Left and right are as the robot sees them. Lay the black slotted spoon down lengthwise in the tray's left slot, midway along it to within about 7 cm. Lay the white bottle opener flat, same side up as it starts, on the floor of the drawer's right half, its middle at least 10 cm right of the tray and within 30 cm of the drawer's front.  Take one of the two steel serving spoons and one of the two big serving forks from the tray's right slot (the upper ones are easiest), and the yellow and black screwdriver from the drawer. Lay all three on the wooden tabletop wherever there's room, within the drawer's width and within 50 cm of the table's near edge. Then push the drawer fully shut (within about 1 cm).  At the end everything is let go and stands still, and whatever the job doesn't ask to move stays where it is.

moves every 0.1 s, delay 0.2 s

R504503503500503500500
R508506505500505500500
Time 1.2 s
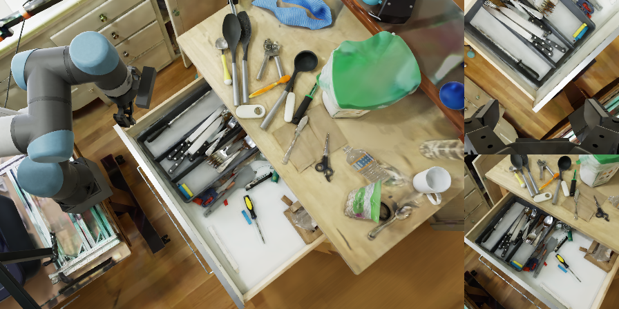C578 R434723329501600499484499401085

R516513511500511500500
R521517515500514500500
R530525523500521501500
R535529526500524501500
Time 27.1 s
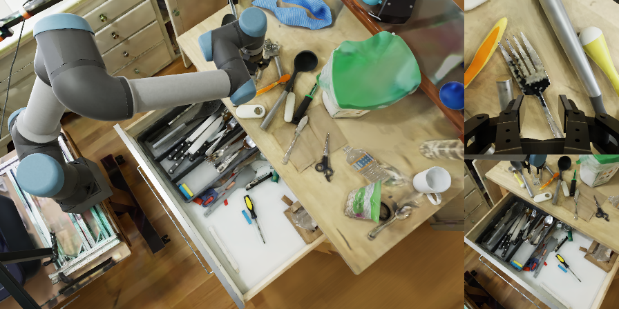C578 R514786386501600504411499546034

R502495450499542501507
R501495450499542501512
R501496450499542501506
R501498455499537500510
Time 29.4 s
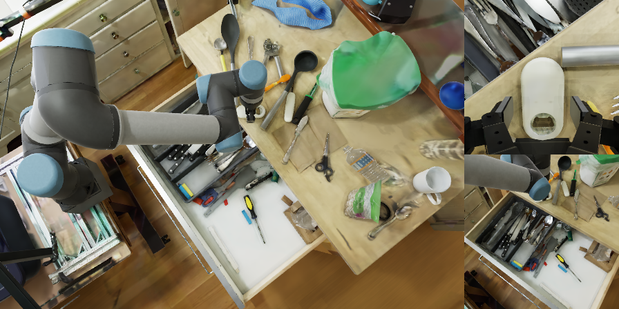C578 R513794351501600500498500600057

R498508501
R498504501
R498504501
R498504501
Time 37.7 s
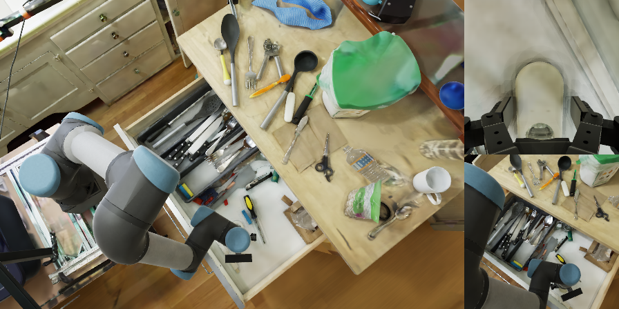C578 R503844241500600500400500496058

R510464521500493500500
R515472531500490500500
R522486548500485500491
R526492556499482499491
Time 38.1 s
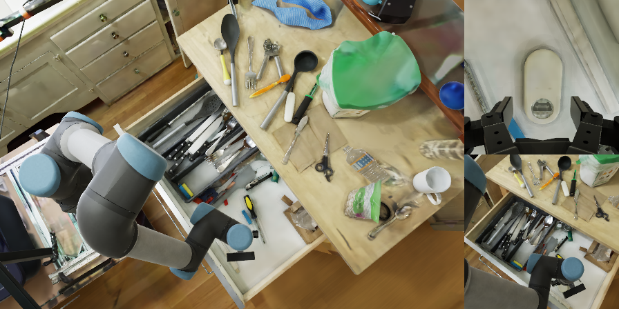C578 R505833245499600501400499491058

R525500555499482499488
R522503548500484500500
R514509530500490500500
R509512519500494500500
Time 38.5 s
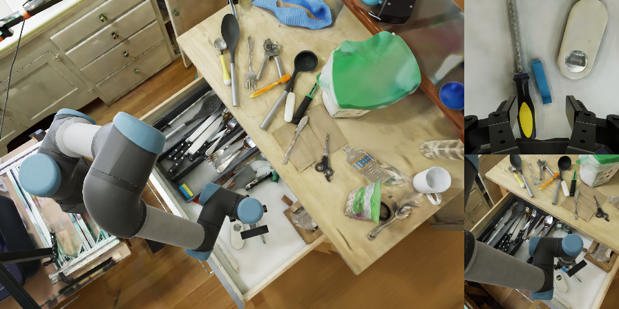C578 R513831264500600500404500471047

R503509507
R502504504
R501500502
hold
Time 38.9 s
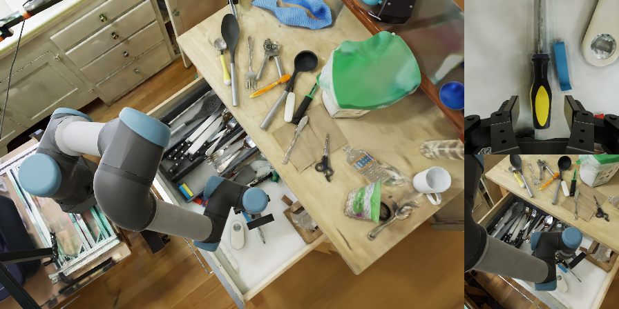C578 R516835270500600500407500464046

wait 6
R499505502
R498510504
R497520506500499500500
R496525507
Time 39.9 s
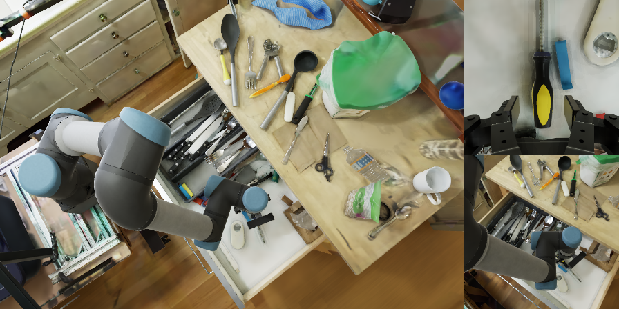C578 R516835271500600500407500464046

R496524505
R498518502
R499510500
R500505500
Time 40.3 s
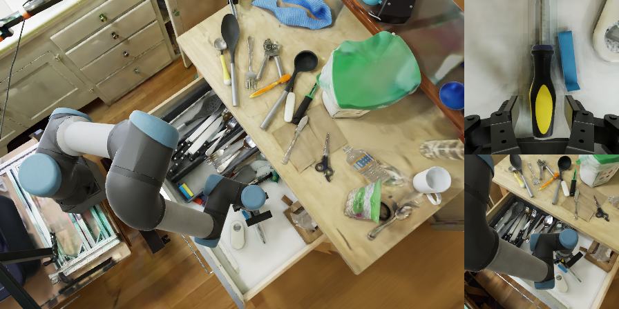C578 R515843273500600500407500463046

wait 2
R500499500
R500498500
R500498500500500500460
R500497500500500500460
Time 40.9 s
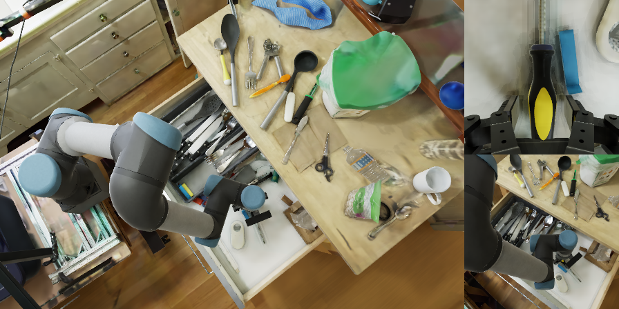C578 R515845273500600500407500463046

R500495500500500500460
R500493500500500500469
R500491500500500500475
R500489499500500499475
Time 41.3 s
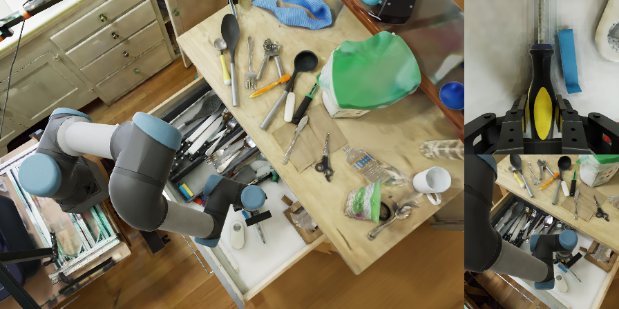C578 R515845273499600500407499463025

R501487499500500499475
R501486500
R501490500
R501494500
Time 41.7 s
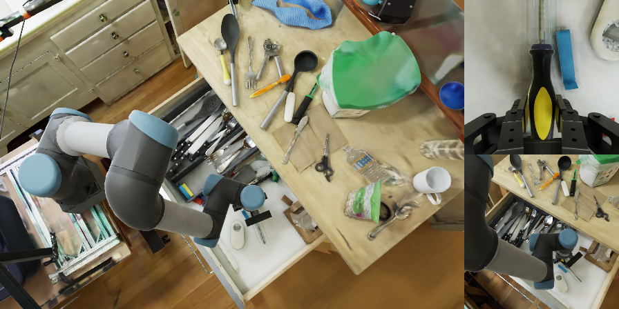C578 R515842273500600500407500463025

R501497500
R501497499
R500497500
hold
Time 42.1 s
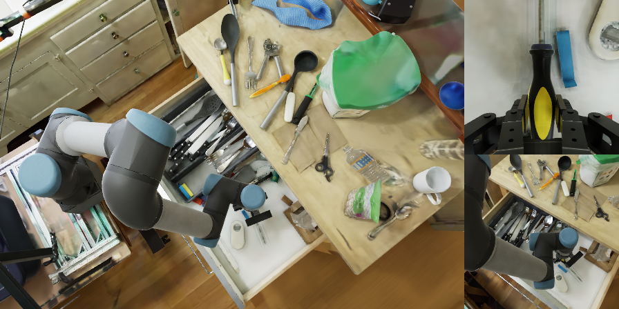C578 R515840273500600500407500463025

hold
hold
hold
R500493500
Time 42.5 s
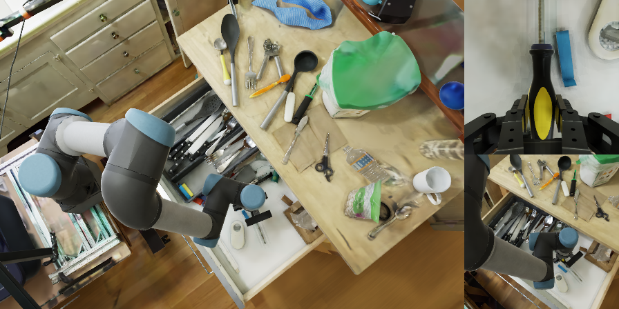C578 R515840273500600500407500463025

R500487500
R499472501
R498463503
R495448509500499500490
R492442515500498500490
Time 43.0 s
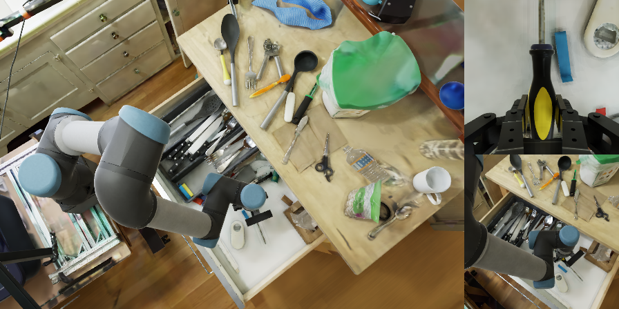C578 R515833273500600500407500463025

R487438524500497500490
R485439528500496500490
R483440532500496500490
R484441533500496500490
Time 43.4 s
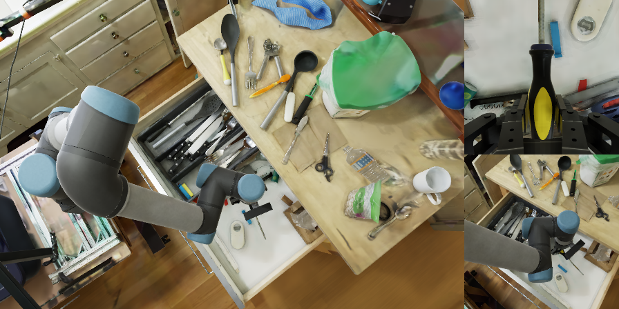C578 R511813279500600500408500461025

R487447540500496500490
R490451546500495500490
R496463556500495500490
R500470562500495500490
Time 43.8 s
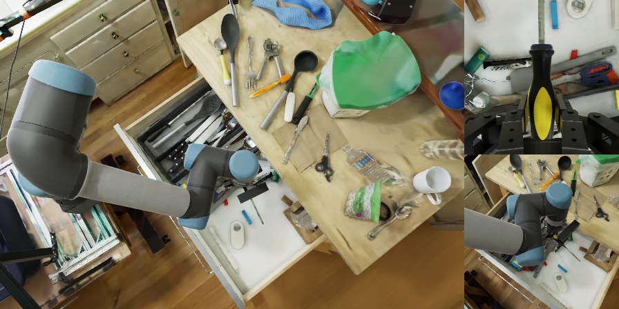C578 R506792292500600500410500456025

R507483567500496500490
R509489568500496500490
R512495568500496500490
R511497568500496500490
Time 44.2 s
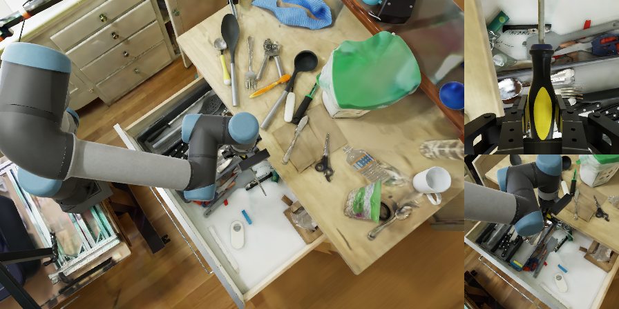C578 R506782314500600500413500451025

R511501560500496500490
R509505552500497500490
R506514534
R503522523500499501490
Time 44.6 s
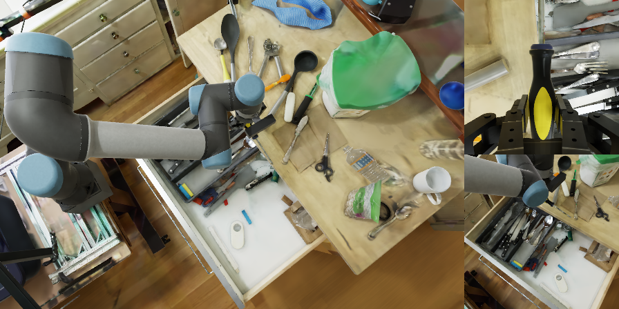C578 R510780337500600500416500446025

R501531509
R501536505
R501531501
R500523501
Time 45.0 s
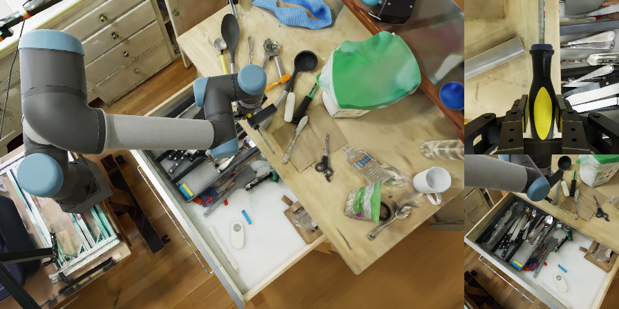C578 R511788345500600500416500445025

R499512500
R499508500
R499505500499500500520
R499504500499500500520
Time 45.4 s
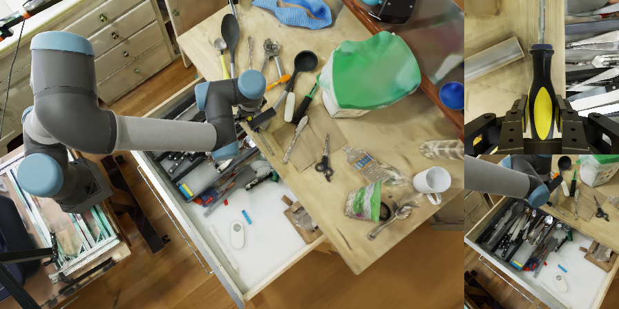C578 R512794345500600500416500445025

R499504500500500500520
R499503500500500501514
R500503500
hold
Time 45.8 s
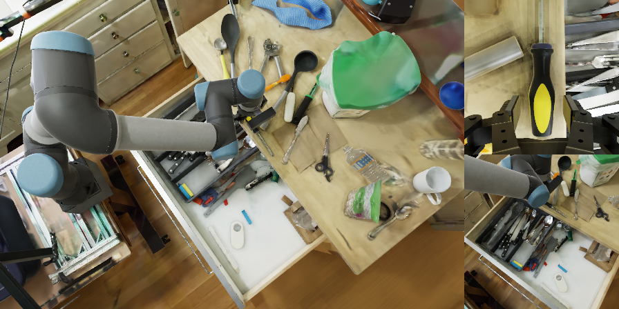C578 R512795345500600500416500445044

hold
hold
hold
hold
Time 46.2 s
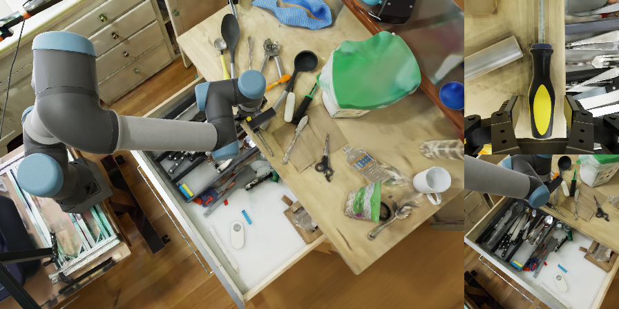C578 R512795345499600500416499445045

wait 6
R499493500
R499486499500501500500
R497477494500508499500
R496473490501515499500
R493475482501527500491
R490481478501533500491
